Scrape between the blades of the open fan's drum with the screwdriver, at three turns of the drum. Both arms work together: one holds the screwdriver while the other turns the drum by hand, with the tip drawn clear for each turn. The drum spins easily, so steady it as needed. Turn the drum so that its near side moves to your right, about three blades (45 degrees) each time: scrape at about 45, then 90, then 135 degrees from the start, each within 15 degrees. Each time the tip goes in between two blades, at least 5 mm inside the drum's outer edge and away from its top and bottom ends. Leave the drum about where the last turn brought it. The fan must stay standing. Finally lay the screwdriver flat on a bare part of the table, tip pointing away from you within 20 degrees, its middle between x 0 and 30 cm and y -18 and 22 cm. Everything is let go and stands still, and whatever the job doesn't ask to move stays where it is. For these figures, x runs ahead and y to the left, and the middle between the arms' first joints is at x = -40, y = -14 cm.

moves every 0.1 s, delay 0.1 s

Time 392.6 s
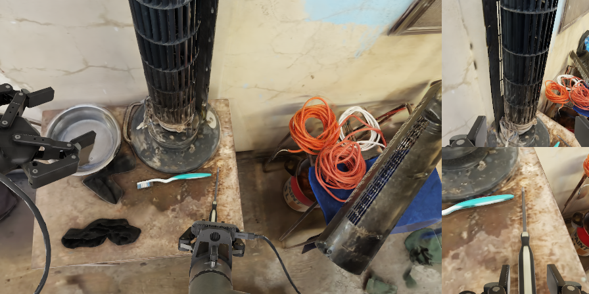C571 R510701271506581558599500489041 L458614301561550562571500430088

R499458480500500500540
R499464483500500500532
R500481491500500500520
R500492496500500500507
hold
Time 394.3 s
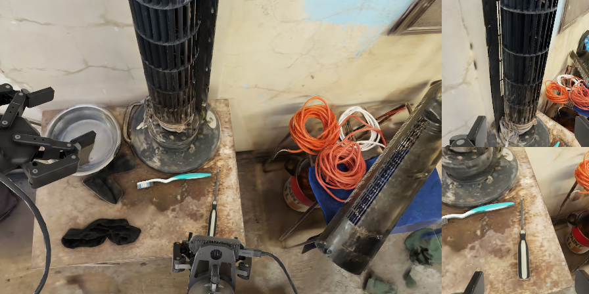C571 R509685264506581558599500489088 L458614301561550562571500430088

done
